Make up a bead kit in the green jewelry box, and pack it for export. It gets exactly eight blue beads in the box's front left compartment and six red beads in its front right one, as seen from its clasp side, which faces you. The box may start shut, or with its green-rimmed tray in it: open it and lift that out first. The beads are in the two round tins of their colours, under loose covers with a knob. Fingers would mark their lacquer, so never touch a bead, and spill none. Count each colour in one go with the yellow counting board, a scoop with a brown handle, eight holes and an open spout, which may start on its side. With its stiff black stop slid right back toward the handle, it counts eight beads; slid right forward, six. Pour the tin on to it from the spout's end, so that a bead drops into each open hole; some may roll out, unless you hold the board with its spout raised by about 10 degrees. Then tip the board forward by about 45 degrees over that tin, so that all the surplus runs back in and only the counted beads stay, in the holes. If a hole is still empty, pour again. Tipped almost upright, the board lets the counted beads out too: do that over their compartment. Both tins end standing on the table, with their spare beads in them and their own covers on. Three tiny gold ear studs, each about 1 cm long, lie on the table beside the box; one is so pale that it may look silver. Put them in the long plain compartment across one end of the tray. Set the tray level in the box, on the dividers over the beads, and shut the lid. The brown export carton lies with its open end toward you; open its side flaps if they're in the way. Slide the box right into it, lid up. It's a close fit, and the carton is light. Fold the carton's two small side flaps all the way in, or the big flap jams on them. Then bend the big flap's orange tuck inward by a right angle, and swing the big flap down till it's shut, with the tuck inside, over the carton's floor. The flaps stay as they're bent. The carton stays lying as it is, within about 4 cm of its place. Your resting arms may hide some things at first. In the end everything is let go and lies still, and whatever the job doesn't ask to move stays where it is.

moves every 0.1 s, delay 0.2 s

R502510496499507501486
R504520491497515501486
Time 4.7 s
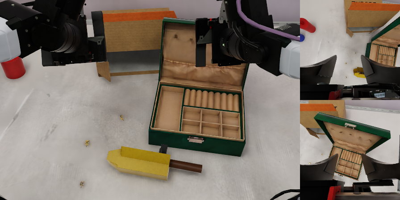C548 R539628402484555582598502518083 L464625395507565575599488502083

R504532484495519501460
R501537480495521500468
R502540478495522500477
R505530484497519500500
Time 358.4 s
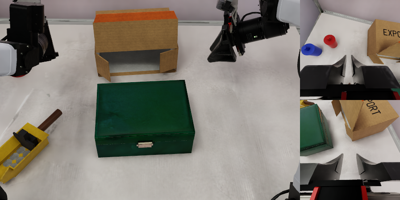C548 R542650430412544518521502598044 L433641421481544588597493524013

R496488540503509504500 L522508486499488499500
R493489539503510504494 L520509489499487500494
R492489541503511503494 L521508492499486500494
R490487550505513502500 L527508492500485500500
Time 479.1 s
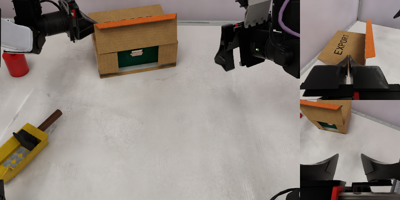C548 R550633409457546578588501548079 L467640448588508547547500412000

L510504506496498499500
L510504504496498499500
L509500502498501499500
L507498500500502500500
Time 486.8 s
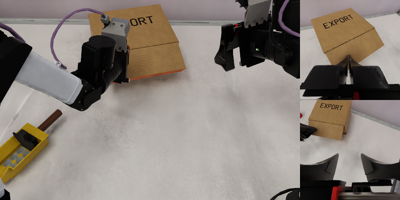C548 R550633409457546578588501548079 L485653423527527592596498473000

L504512515503490497500
L504512516503491498500
L503511518503492499500
L503512519503493499500
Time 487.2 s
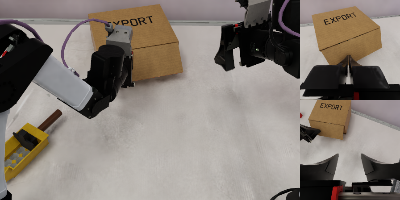C548 R550633409457546578588501548079 L486659425518525595598498482000

L503511519503494500500
L502510520502495500500
L503509519501497500500
L504509518501498501500
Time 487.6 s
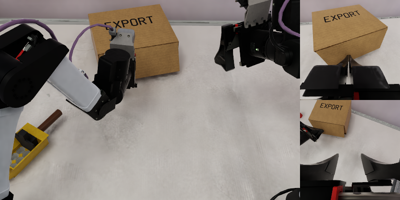C548 R550633409457546578588501548079 L486663429513523596599499486000

L504507514
L503508512499501501500
L503508510498503502500
L503508510497504502500
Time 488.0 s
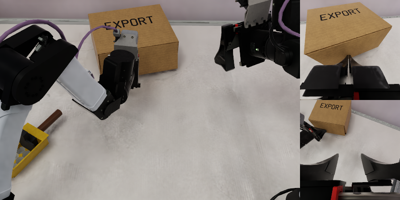C548 R550633409457546578588501548079 L488666431513523596599499487000

L502508511497503502500
L499508513497502503500
L498506512498500502500
L497503510499499501500
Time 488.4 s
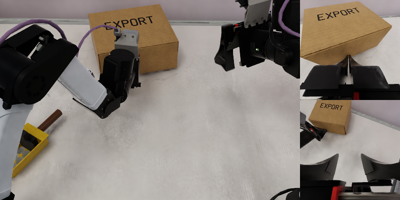C548 R550633409457546578588501548079 L488666433515524596599498485000

L497503508
L497503507
L497503507
L497503507
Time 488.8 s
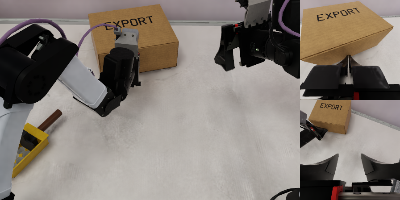C548 R550633409457546578588501548079 L488666434515524596599498485000

L497503507
L497503507
L497503507
L498503505
L498502503
L497502502
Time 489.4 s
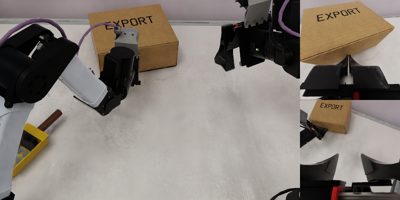C548 R550633409457546578588501548079 L488666435514524596599498486000

L497501501
L498501501
L498501501
L498501500
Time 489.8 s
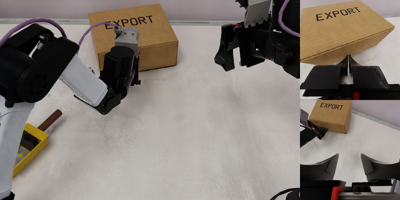C548 R550633409457546578588501548079 L488667435515524596599498485000

L498501500
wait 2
L496504493498497501500
L494507486495495501500
L493507474493495502514
L495505463491495502506
L497492454490497502524
L499475452490499500516
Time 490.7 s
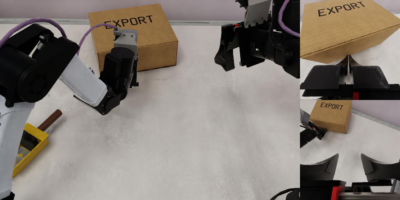C548 R550633409457546578588501548079 L483671432508531595600503491009

L499458454491500498540
L493455455491499498532
L491456455490498499540
L490461454489498500533
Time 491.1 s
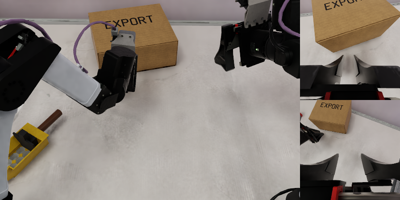C548 R550633409457546578588501548079 L482663423506537593600504492040

L493466453488499500523
L494466456489500499509
L500468469494502497500
L507470480499504495500
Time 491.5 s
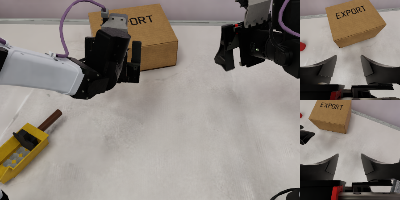C548 R550633409457546578588501548079 L478647413504544590600504493081

L509482487500504496500
L511491489500504496500
L512494490499504496500
L513492491500504496500
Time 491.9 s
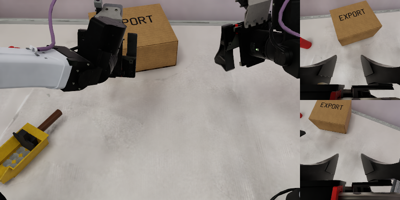C548 R550633409457546578588501548079 L477641410504545589600503494081

L513492491500504496500
L513491492501504495500
L512491493501503495500
L508491496501502496500
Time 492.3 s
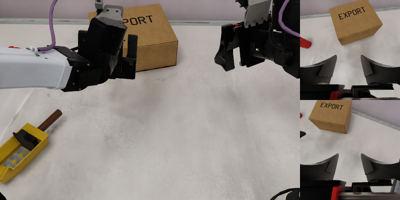C548 R550633409457546578588501548079 L478641409506545589600503492081

L503495498501500497500
hold
hold
hold
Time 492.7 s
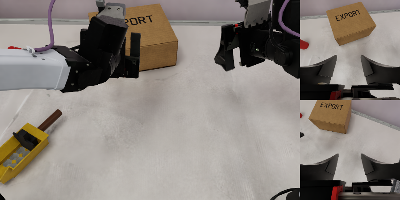C548 R550633409457546578588501548079 L480639408509544589600500490081

hold
hold
hold
hold
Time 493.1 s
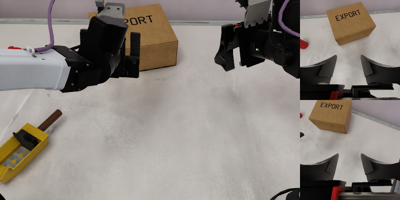C548 R550633409457546578588501548079 L480639408509544589600499490082

hold
hold
hold
hold
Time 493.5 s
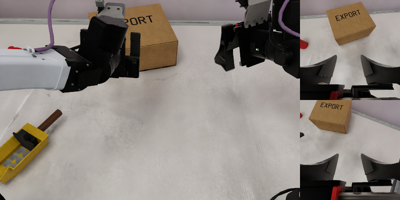C548 R550633409457546578588501548079 L480639408509544589600499490082

hold
hold
hold
hold
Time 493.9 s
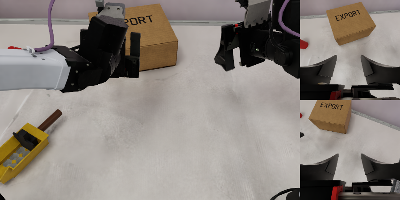C548 R550633409457546578588501548079 L480639408509544589600499490082

hold
hold
hold
hold
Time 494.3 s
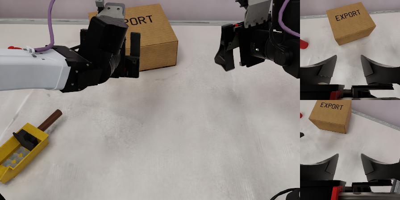C548 R550633409457546578588501548079 L480639408509544589600499490082

done
